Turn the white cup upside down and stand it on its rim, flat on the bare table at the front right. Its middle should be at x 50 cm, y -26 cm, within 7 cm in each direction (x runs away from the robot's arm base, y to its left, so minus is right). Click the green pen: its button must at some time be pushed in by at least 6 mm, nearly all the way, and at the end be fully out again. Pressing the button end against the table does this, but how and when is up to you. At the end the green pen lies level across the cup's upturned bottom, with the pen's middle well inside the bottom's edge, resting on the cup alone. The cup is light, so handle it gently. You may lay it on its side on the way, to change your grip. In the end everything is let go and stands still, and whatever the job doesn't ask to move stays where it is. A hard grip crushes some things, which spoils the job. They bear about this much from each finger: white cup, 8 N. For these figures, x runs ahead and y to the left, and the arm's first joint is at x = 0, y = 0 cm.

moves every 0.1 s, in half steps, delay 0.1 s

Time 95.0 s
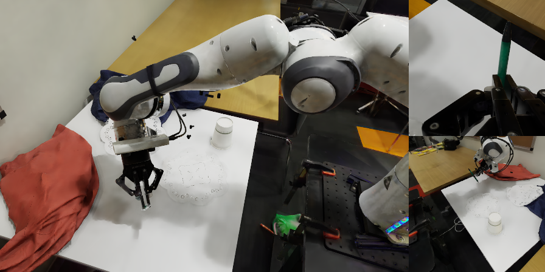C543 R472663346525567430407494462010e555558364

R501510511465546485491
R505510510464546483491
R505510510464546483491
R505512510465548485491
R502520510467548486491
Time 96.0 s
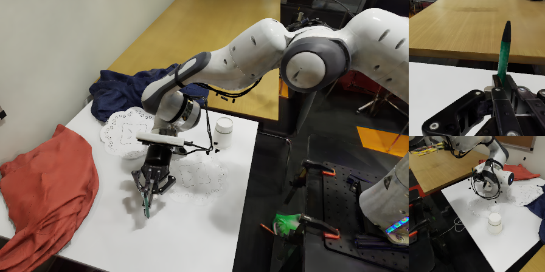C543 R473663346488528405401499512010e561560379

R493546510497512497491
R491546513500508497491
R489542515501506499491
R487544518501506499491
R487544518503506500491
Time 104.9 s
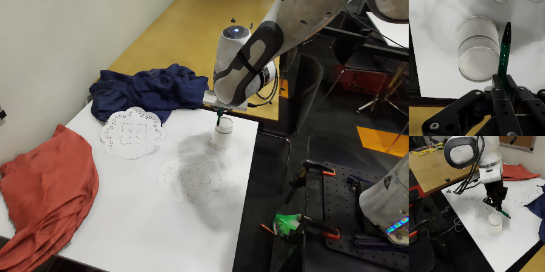C543 R526652441502597526401498516010e574511357

R545522492498504496491
R542522487496506496491
R539522484496506496491
R536516481493506496491
R534516480491506498491
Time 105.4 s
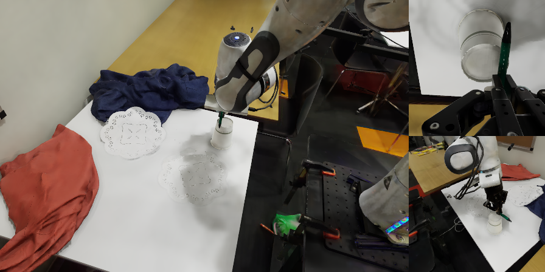C543 R528655443503596529401498515010e572513357

R532518480491506498491
R529514480491506498491
R530512481491506498491
R529508483491508498491
R528506484492508500491
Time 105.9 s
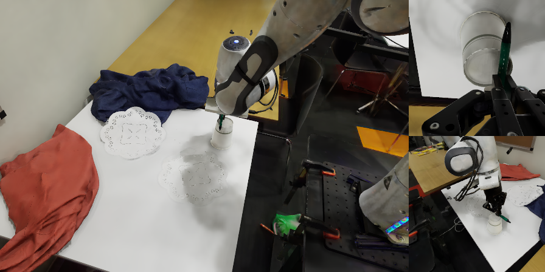C543 R529657442504596529401499515010e571514357

R528504484492508500491
R528504484492506500491
R526504483492506500491
R522500482493504499491
R515496484493502499491
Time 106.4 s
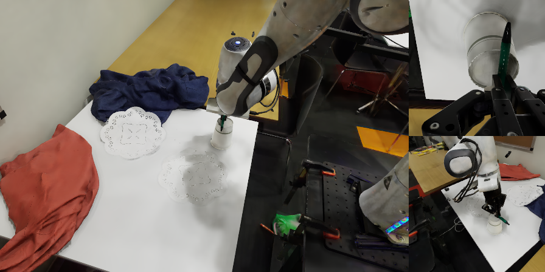C543 R531658442505596528402499518010e571514358

R506492487
R504492487
R501492493
R501494496
hold
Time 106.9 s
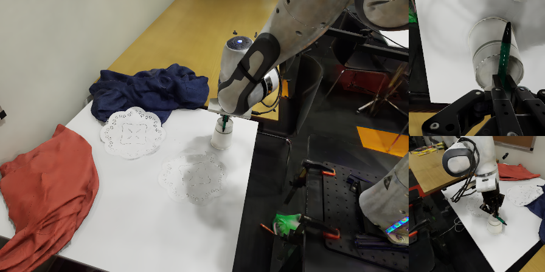C543 R532658440505597525402500519010e572513358

hold
R500502503
R500504503
R500502503
R499502504
R499502504
R499502504
R499502504
R499502504
R499506504
R499508504
R499508504
R497508503
R497508503503500500531
R496506502503500500531
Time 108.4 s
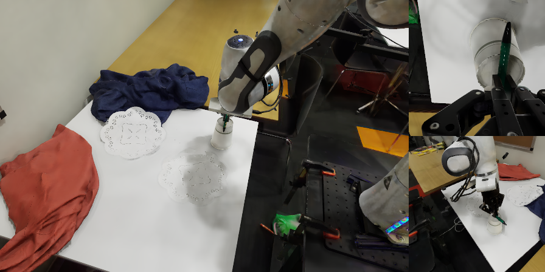C543 R532658440505597525402500518010e573513358

R496506502501500501529
R494504503501500501519
R494502503501500501509
R495500506
R496500504
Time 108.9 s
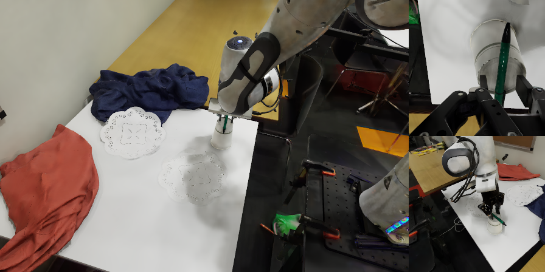C543 R532658439505597525402501518040e572513358

R499500504
hold
hold
hold
hold
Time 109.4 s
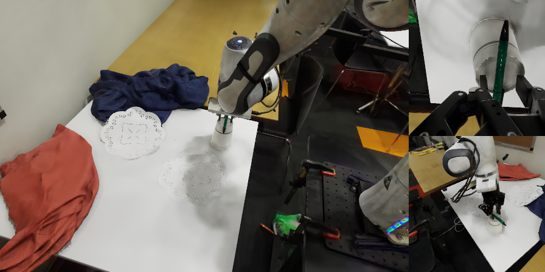C543 R532658440505597525402500518040e572513358

R499490499
R500480497
R498456490
R499434483
R498408466499500499540
R500394446497500497540
R508398434494502497540
